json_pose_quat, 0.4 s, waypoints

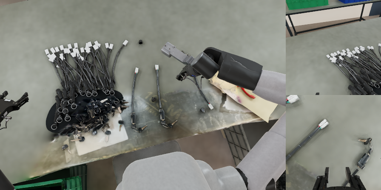R 445 -223 74, 30 3 -95, 56 -81 15, 37. L 467 441 201, 76 -28 -59, -35 -94 0, 70. Camera 119 39 997, 28 -7 -96, -25 -97 0
{"right": {"position": [0.445, -0.223, 0.074], "rotation": [0.029, 0.941, 0.304, 0.148], "gripper": 0.037}, "left": {"position": [0.467, 0.441, 0.201], "rotation": [0.080, 0.876, -0.161, 0.448], "gripper": 0.070}}

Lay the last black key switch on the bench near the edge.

{"right": {"position": [0.478, -0.277, 0.070], "rotation": [0.018, 0.984, 0.067, 0.162]}}
